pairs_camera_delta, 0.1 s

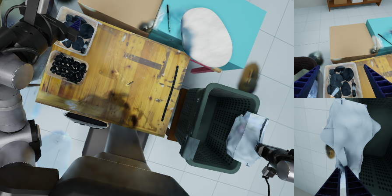R 567 233 853, 15 -3 99, -96 -22 14, 12. L -272 -284 557, 28 -78 56, 87 45 20, 103. Camera 871, 15 9 -98

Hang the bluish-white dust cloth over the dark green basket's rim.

R: position x=-4 y=-1 z=+6 rotation rx=-0.1 ry=+1.0 rz=-0.4 grip=-12 | L: position x=+0 y=+0 z=+0
